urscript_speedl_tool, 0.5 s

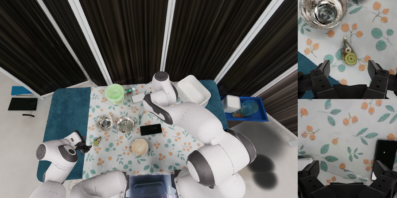R 60 994 424, -2 100 -1, 22 0 -98, 85. L -397 1048 162, 26 93 27, 64 4 -77, 60. Camera 1187, 0 91 41, 100 0 0

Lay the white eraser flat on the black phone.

speedl(in_tool([-0.082, -0.106, 0.064, -0.01, 0.01, -0.11]), a=5) # right
rq_move(0) # right
speedl(in_tool([-0.016, -0.001, 0.045, 0.00, 0.06, -0.11]), a=5) # left
rq_move(75) # left
